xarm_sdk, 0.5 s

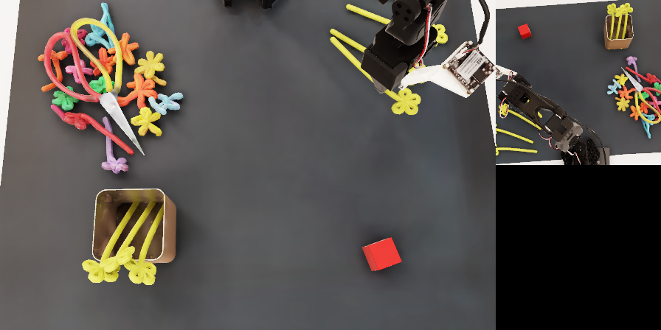R 144 180 55, 11 11 -99, 72 -70 0, 3. Camera 385 14 561, -24 -1 -97, -4 100 0
arm.set_servo_cartesian([143.8, 179.5, 54.9, 179.8, -8.6, 46.0])
arm.set_gripper_position(24)

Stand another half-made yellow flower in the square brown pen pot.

arm.set_servo_cartesian([175.0, 169.1, 71.7, 180.0, -13.5, 40.6])
arm.set_gripper_position(4)
